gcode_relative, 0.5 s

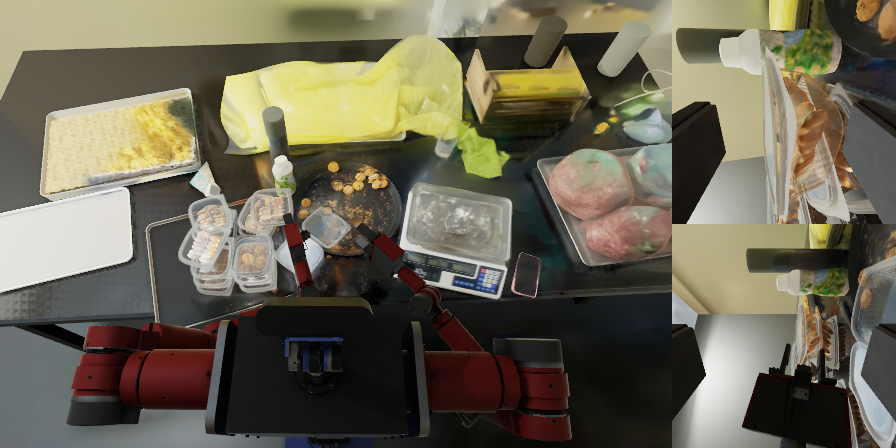R 461 -104 190, 71 71 -1, -1 -1 -100, 78. L 521 126 146, 94 29 -20, -19 -6 -98, 59. Camera -106 -25 1313, 47 0 -88, 1 -100 0

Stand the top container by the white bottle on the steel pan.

T1 G91 G1 X0.0 Y0.0 Z0.0 A0.0 B0.0 C0.0 S77.3
T2 G91 G1 X9.7 Y22.3 Z-16.6 A0.4 B-1.5 C-2.0 S77.8
